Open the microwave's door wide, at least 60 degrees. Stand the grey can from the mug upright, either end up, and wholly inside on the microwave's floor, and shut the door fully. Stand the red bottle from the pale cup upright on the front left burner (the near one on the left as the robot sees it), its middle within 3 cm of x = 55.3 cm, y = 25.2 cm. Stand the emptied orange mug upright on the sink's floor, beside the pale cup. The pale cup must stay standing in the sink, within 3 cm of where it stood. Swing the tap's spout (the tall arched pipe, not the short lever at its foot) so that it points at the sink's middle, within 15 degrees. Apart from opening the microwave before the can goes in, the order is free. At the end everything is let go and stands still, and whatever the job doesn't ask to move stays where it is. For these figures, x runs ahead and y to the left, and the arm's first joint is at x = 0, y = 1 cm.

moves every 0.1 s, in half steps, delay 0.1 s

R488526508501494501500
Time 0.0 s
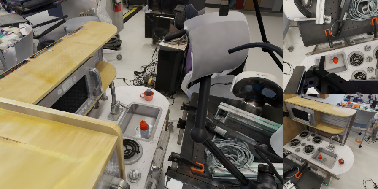C536 R560539394504600494450497413088e661473336

R475552513503488503500
R463576521502484504500
R469566520503486503500
R467570525503484503495
R465572528504482504495
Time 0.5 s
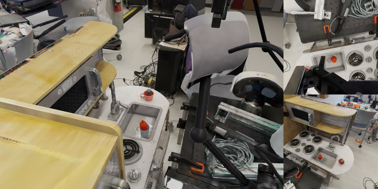C536 R556549395503600495455497411088e658471338

R461580532503480505495
R472564526503484503500
R469568526503484503500
R465570528504482504500
R459580531503480505500
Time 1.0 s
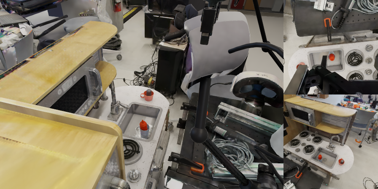C536 R550562399500600497464497407082e652468342

R470566527503484503500
R469568529503484503495
R465572530504482504495
R459580531503480505500
R469566526503484503500
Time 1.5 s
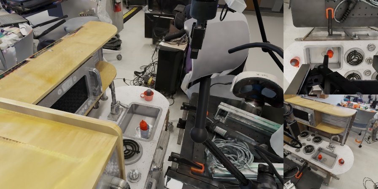C536 R543575402498600498473498404077e642464348

R468570527503482503500
R464574529503482505500
R459582531503480505500
R467566525502484504500
R466570523502484504495
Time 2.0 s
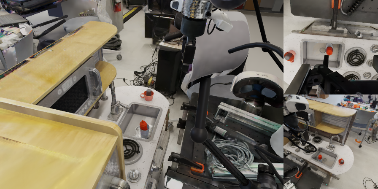C536 R538588406496600500483499401077e630462355

R459572525500484506495
R452580527499482507500
R459566525500486506500
R458570529500486506500
R452572533500484506500
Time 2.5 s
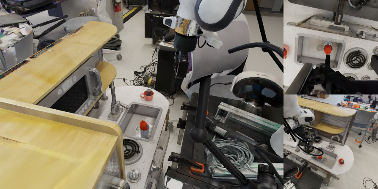C536 R533601408493600499492499400072e615463361

R448580537500482506500
R457564534502486504500
R456570538503486503495
R451576537504484504495
R446584537503482505500
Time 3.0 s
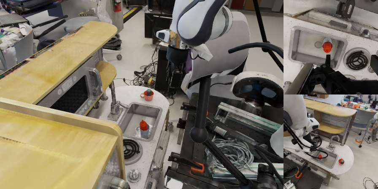C536 R527613412490599497501498400067e599467365

R455568530503486505500
R455574532503484505500
R453578535503484505500
R447584539502482507500
R455568535502486507500
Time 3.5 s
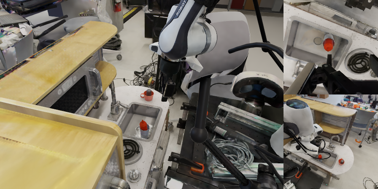C536 R521626414488599497512498401067e584474371

R454574537502486507495
R453578535502486507495
R448580534501484508500
R454568531502488507500
R457564531502488507500
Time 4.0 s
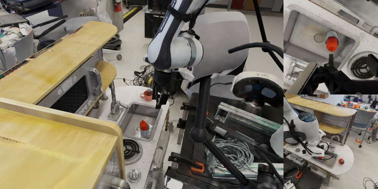C536 R515639418486599495521498402062e575483380

R459556528502490507500
R462548525502492507500
R465540525502492507500
R469534523502494507500
R471528520502496507500
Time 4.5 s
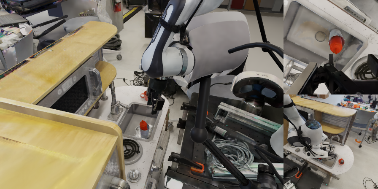C536 R511647420485599494527498404062e570491387

R474524520500496506500
R476522518500496506500
R477520517502496504500
R478520515502496504500
R481516515502496504500
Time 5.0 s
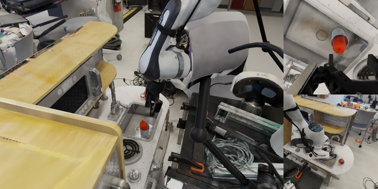C536 R509651421484599493529498404062e569494390

R482510514502498504500
R485506514
R488504513
R489502512
R489502512
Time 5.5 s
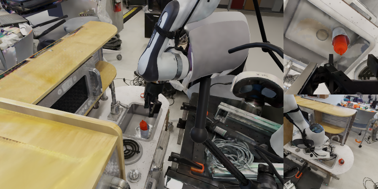C536 R508652422484598493530498404062e568496391

R491502510
R493502507
R496502504
hold
hold
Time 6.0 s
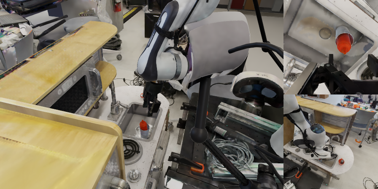C536 R507653423482598494530499405062e568497392

hold
hold
R494528498
R488554495
R484574494
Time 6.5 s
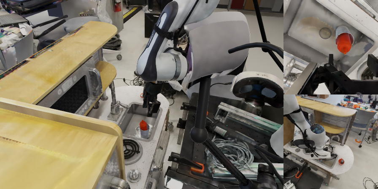C536 R507654423482598494530500405062e567499392

R486568495
R484564500
R485554502
R485546502
R486538504
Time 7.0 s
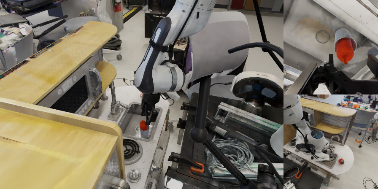C536 R505666421483598494529499404062e563507395

R489532504
R492526503
R492522503
R493520502
R493520502
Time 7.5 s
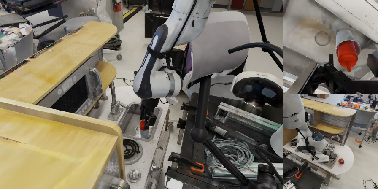C536 R504671421483598494529499404062e561512397

R493520502
R495514503
R496510502
R497504503
hold
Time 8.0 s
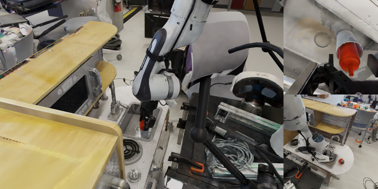C536 R503673421482598494529499404062e561515397

R497500503501496501460
R499500501501496501460
R499500501500498500460
R500502500500498500460
R500502500500498500461
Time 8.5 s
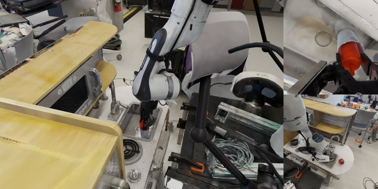C536 R503673422482598494530500405032e561515398

R501502499500500500468
R501502499500500500468
R501502499500502500468
hold
hold
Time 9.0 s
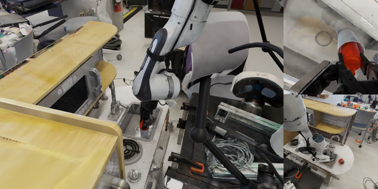C536 R502673422482598494531500405032e561515398

hold
hold
hold
hold
hold
hold
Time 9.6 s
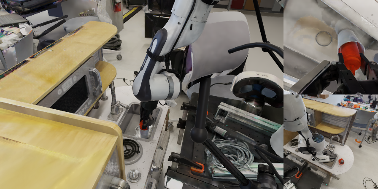C536 R502673422481598494530500405032e561514398

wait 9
R504480498
R505460497
R508432497
R508404497
R507376498
R507358498
R511336491
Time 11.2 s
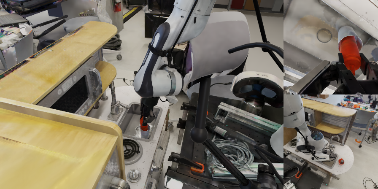C536 R503664422481598495529501404032e564507395

R513322488498496496490
R515356486
R507388458497486497490
R502420432497476497490
R497440419497472497490
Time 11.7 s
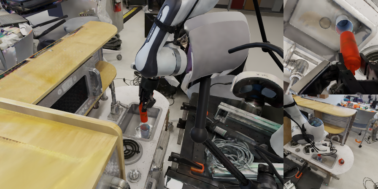C536 R502644418482598494535501406032e569492387

R486454410499466499490
R480462405499464499490
R479466406500462500490
R477468408500460500490
R478468411499460501490
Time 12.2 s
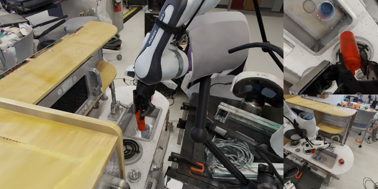C536 R498643401484598490553500415032e569489381

R476468415499460501490
R474468415497460500490
R472470414499460499490
R469470414499460499490
R474470439500470500490
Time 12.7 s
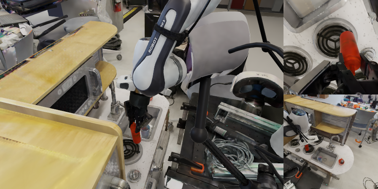C536 R494643383487598486571500430032e567489376

R468470440499470499490
R462472437499468499490
R455474428497464500490
R458476442497472500490
R455480439497472500490
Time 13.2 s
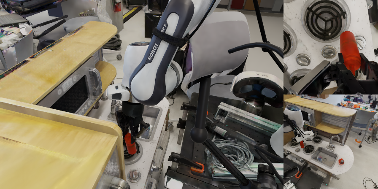C536 R489641370490598484583499444032e565489371

R452486436499470499490
R446488425497466497490
R452490439497472497490
R448490438497472497490
R445490435497470497490
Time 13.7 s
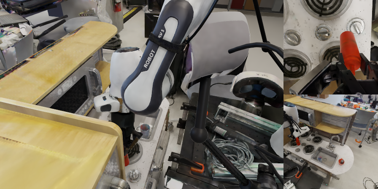C536 R483641357494598482591498458032e562491367

R440488426497468497490
R447488439499474499490
R450502442499476499490
R456512450500478497490
R458520454500480497490
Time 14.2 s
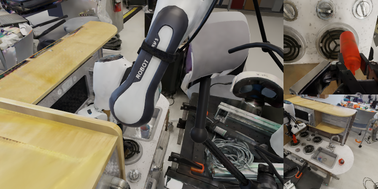C536 R477642344497598481596497472032e557495364

R464512468500484497490
R471516482499490499490
R474516493499492499490
R479514500499494499490
R479512500
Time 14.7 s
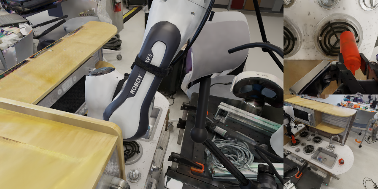C536 R475649340499598480597496476032e553501362

R479506500
R477504501
R477502501
R477504501
R477504501501494501490
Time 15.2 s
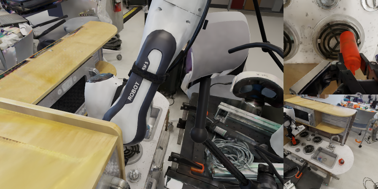C536 R474652339500598480597495476032e552503362

R479504503
R480504501
R482504503
R482504503
R482504503501496501524
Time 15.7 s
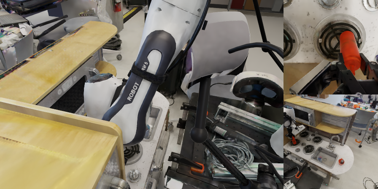C536 R474652339500598480597495477032e551504362

R483504504501496501524
R486504504501496501524
R490498502501498501516
R493490502500498500507
R496484502
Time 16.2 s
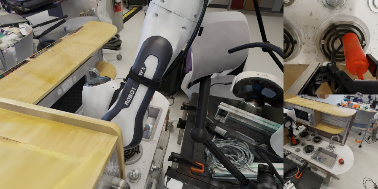C536 R472654339500598481598496479056e550506362

R500484500
R504486501
R507488501
R508490499
R508492499
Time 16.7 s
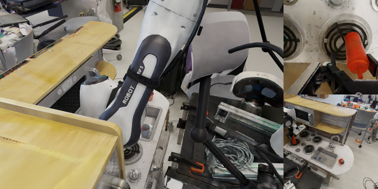C536 R471653340500598481598496479056e550506362

R508494499
R508496499
R508498499
R507498501
R504498501
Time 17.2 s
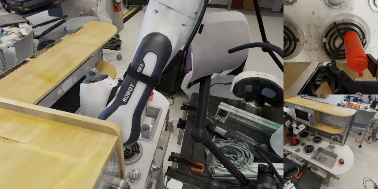C536 R472652339500598480598495479056e551505362

hold
hold
hold
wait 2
R497458503502512504500
R497414503503524505500
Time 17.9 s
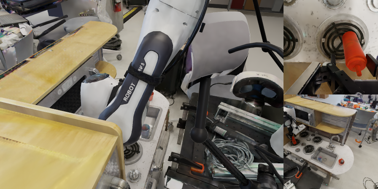C536 R472652340500598480597495478056e553502361

R499372507505534507500
R496340510507538507500
R512330519506538505500
R534334525504536501500
R550342537501534499500
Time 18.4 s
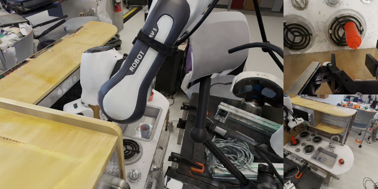C536 R470627342491598483591501459056e564488359

R559348545499532499500
R563350550499530499500
R564350554499530499500
R559352560494532500500
R555354565493536502500
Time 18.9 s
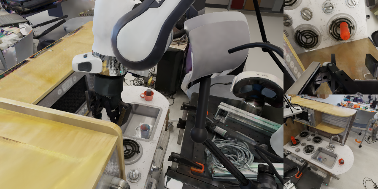C536 R478599352487598483582501443056e584472358

R540376576488542508500
R528398583485548511500
R511440584482550514500
R498470584483550517500
R481500582483548519500
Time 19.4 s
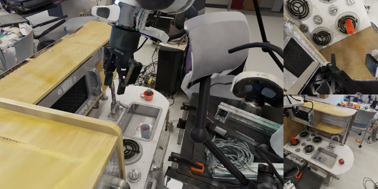C536 R482579368473594479563500422056e600465357

R467518583484546524500
R460528585487546526495
R454532588489546528495
R451536588492546527500
R449538588493544526500
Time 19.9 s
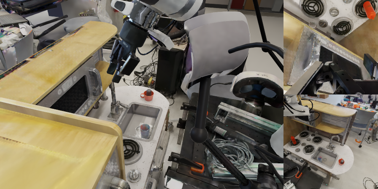C536 R478582384450585481535499406051e598466359

R445544569497546519500
R434546551499548513500
R428550527502546507500
R430550510501540501500
R435548504501534499500
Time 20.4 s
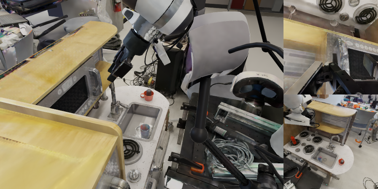C536 R474588393440580496506499400051e590469361

R442538505501526499500
R447530506501518501500
R451524507501512501500
R452522509501506501500
R455522508
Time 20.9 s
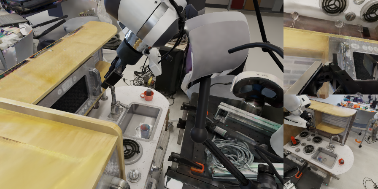C536 R470593393440580502495499400051e583473362

R456524507503504500500
R458524505
R461520505
R465514504
R468510503
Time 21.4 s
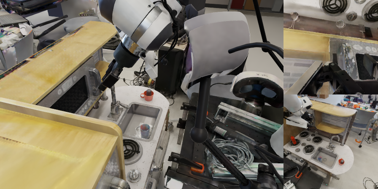C536 R468596393441580503494499400051e580475363

R470508503
R472506502503502503460
R472506502503502503460
R475508502501502501460
R482508503503502500463
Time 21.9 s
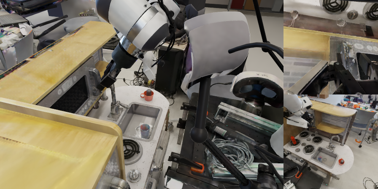C536 R465596393440580504493500400028e578476363

R490506502501502499472
R493504502500500500476
R493504502499500501476
R493504502499500501476
R493504502
